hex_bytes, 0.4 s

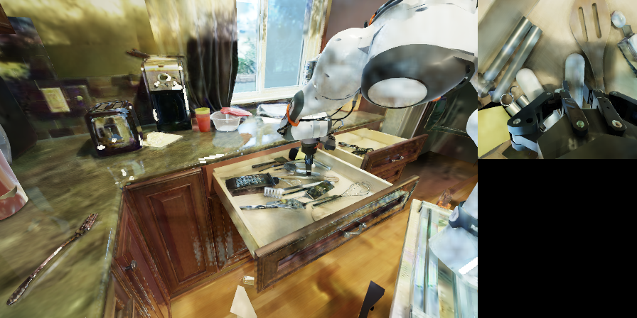R 330 480 739, 15 99 1, -36 6 -93, 28. Camera 336, -1 48 88, 100 3 0

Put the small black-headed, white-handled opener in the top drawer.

81B8057F080A811802FFE
